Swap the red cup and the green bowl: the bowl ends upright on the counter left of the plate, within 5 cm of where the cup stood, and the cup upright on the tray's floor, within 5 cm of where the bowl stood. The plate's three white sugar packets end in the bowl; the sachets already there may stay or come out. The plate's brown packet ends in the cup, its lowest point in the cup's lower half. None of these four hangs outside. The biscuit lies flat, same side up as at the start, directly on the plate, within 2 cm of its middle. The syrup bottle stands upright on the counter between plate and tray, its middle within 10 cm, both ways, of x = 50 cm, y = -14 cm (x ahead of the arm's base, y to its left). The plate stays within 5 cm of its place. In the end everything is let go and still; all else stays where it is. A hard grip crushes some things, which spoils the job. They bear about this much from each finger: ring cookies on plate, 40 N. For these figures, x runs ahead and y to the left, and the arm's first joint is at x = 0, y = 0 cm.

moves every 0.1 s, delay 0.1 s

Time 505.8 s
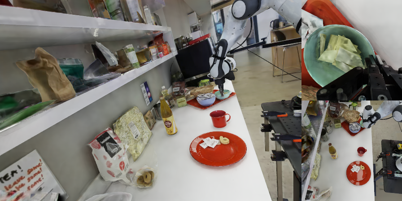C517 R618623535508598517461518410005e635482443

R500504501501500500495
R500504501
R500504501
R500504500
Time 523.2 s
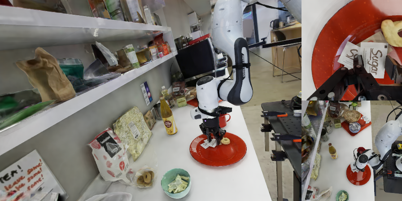C517 R547630414495600508559510420039e610471406

R490468500500498501490
R484470498500496501490
R472472488499495501490
R462475479499495501490
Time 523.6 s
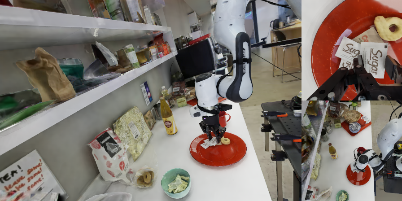C517 R547625411497600508560508420039e613468404

R446474467498494501490
R435474459498492501490
R426475452498491500490
R421478447497491500490
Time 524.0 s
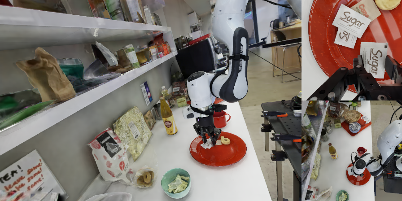C517 R536620400497600507563507423039e612468402

R418483444496491499490
R416488444495491499490
R416493445495492499490
R416497446495492499490
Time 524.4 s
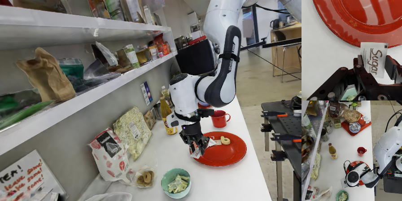C517 R517614383499600506569505428039e605473397

R423500452495493499490
R429501457495493499490
R442505470495494500490
R452507479495495500490
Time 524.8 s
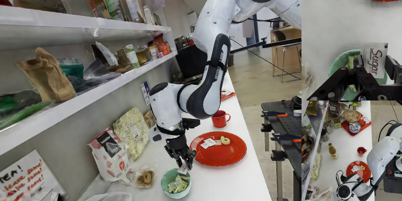C517 R500614368500600504573503432039e595483393

R465514490495496500490
R473519497496497500490
R479521501496498501490
R481521503497498501490
